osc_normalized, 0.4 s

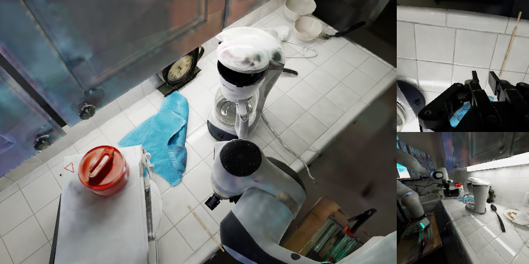R 378 58 148, 7 -4 -100, -7 100 -5, 24. Camera 276 236 907, 34 -31 -89, -68 -73 -1

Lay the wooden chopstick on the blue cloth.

[-0.045, 0.224, -0.221, 0.025, 0.055, -0.101, 0.45]
